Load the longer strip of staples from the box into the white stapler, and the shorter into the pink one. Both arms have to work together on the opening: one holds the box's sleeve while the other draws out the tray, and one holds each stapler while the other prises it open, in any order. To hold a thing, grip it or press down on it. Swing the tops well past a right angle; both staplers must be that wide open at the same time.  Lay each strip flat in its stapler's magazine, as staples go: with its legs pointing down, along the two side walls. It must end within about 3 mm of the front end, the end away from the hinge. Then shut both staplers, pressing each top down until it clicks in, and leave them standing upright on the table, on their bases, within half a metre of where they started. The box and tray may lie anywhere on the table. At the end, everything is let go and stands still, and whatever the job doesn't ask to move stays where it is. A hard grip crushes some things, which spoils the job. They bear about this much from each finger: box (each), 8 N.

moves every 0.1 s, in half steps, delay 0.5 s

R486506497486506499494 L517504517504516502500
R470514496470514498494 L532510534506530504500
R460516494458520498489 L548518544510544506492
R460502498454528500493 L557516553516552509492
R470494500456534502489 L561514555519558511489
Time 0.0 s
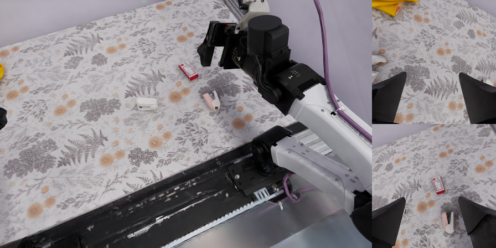C561 R514621372462529588591528530091 L386620316465545582578466552092

R474498497456538502493 L563506557523560513494
R474500493456536502489 L565500559525560513492
R472504491454536500493 L567498559527562513495
R475506489454536498489 L567498557529562513492
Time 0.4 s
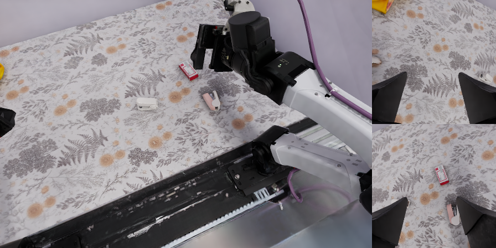C561 R508627371464545582592529525082 L390624318474546585583465544087

R473506489454534498493 L567500553529562513495
R473508485454534498489 L568502551531562514492
R471508483452532498493 L570502550531562514495
R467508478450530497492 L570504548533562514492
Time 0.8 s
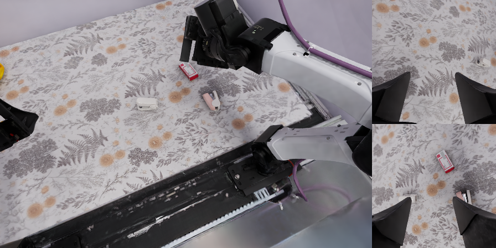C561 R501629371475565572595531505069 L398632325495544590591466522077

R465508476448530497500 L570504546533564514495
R467508474448530497500 L570506544533564512492
R467508472448528497500 L570508542533564512495
R469508470446528497500 L570506540533562512493
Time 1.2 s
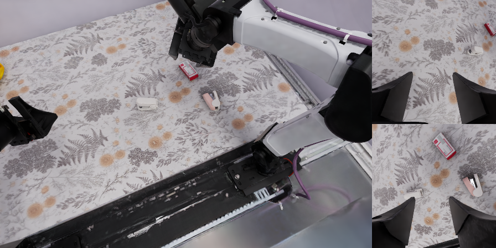C561 R496631371486581557595528484057 L407638331518540590594466496068

R469508470446528495500 L570500542535562512495
R470508468444528495500 L568488549539562512494
R472506469444528495500 L565480557542564510500
R488498469458522494500 L563482557542564510500
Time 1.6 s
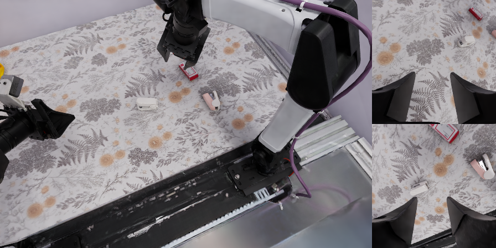C561 R489634371493592538592521466052 L415646337541536584590469470060

R503492472472516495500 L564488551538564510500
R513484475484510495500 L564496545536564508500
R515480483490508496500 L566502541532564508500
R513480489494506496500 L564512535526562505500
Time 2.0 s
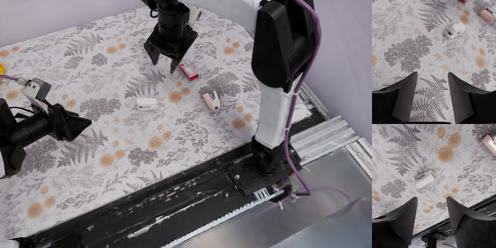C561 R480637369496599516587511452052 L425654341561533572579472446053

R510480493496506498500 L565518529522562505500
R510486495 L563522525518562505500
R508492494 L561524521516560505500
R506496496 L546516506510546502500
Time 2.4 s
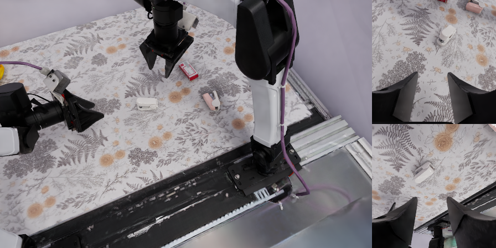C561 R478639367498600503584503446052 L433656349577528557563483424052

R502496498 L540516496506540500500
R500496500 L537516488504536498500
R498496502 L536512498504534496500
R498496502 L534508496504530494500
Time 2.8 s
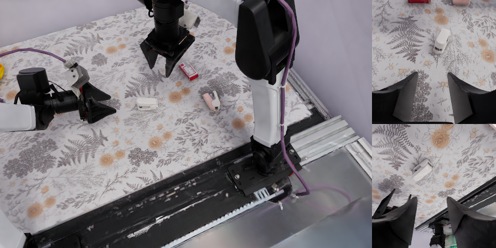C561 R479637366499600501583502444052 L442661356589527538541493409052

R498496502 L531504490500522494500
L527498487498516492500
L525496489499512490500
L526494495501510490500
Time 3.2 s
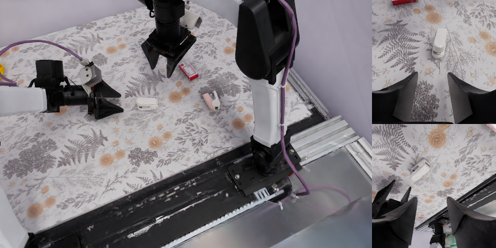C561 R480637366500600500583500444052 L447665359593530523525499403052

L526492499502508490500
L524490501502508490500
L520488501502506490500
L514492497499506490500
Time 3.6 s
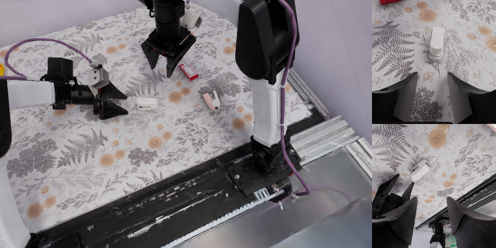C561 R480637366500600500583500444052 L450668359594531516517499402052

L510492495498504492500
L510494493496506492500
L510494491496506492500
L510494491494506492500
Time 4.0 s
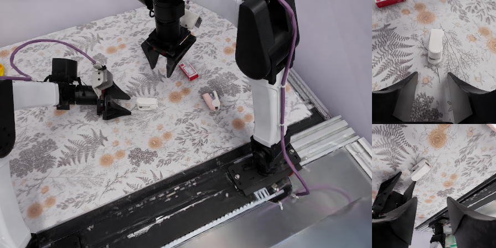C561 R480637366499600500583500444052 L452669359594531515516501401052

L508494490496504492500
L506492492496504494500
L504492496
L502496498
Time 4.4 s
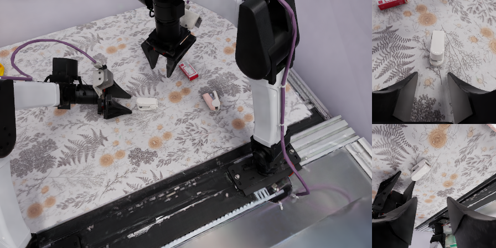C561 R480637366499600500583500444052 L452669360594530516516502401052

hold
hold
hold
hold
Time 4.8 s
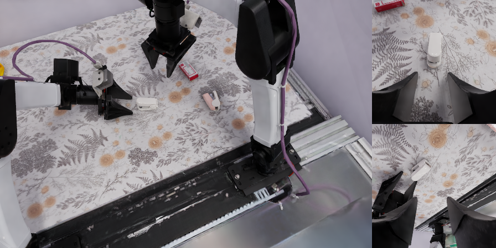C561 R480637366499600500583500444052 L453668359595528514514500401052

hold
hold
L500498504
L500498504
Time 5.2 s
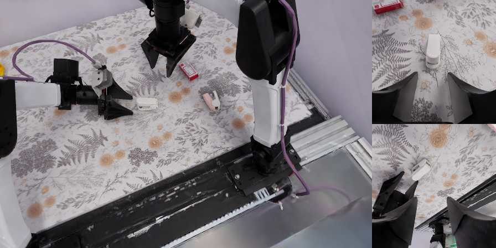C561 R480637366499600500583501444052 L454668358595527513513500401052

L514498507504504498500
L524498507504506498500
L528498505504508496500
L526500503502506496500
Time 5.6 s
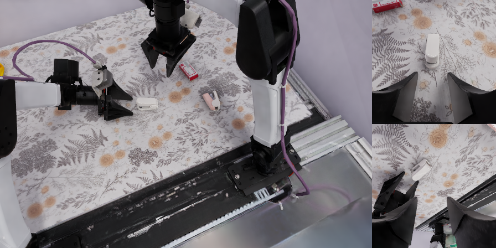C561 R480637366499600500583501444052 L454668358595527513513499401052

L520498505
L516498509
L515498511
L518500509
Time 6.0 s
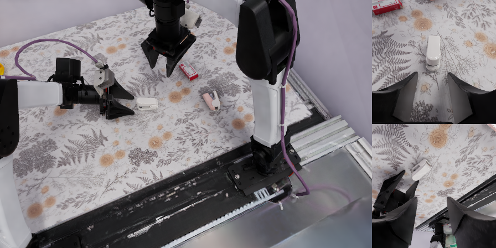C561 R480637366499600500583501444052 L455668359596527511512499401052

L518504507
L512504507
L506504504
L500504502
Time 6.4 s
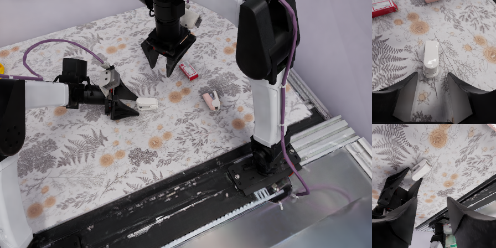C561 R480637366499600500583501444052 L459669359596526509510498400052

L498504502
L498506500
L496506500
L496506498
